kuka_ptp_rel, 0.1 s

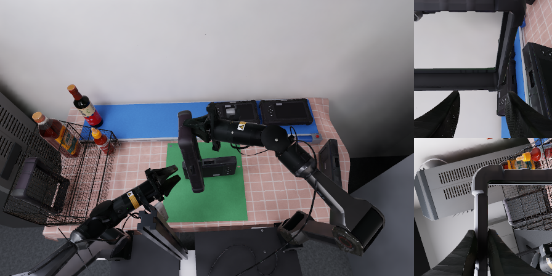R joints 37 69 -71 60 35 41, 223 20 431, 33 92 -18, -27 -9 -96, 10. L joints -34 40 -11 54 -31 24, 161 82 252, 56 -82 -10, -27 -7 -96, 40. Camera -140 -20 965, 51 -1 -86, -5 -100 -2

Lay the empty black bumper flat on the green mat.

R: PTP_REL {A1 -0.31, A2 0.07, A3 0.03, A4 1.45, A5 -0.20, A6 -1.05}
R: GRIP(0.0)
L: PTP_REL {A1 -0.74, A2 0.26, A3 0.09, A4 -0.78, A5 -0.20, A6 1.04}
L: GRIP(40.0)
